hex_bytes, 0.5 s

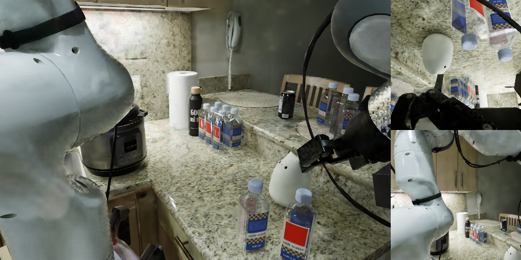R 231 222 407, -9 75 66, -99 -1 -12, 89. Camera 706, 0 35 94, 100 0 0

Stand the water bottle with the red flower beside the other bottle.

done
